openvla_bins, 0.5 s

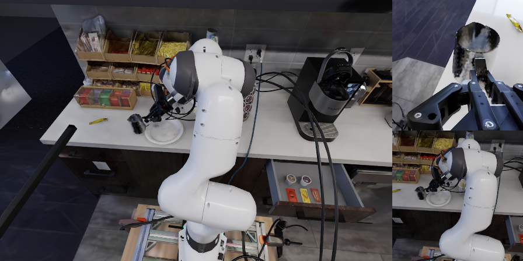R -263 -60 1034, -80 52 30, -23 -73 65, 15. Camera 852, 0 -67 -74

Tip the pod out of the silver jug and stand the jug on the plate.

172 138 113 130 138 128 0
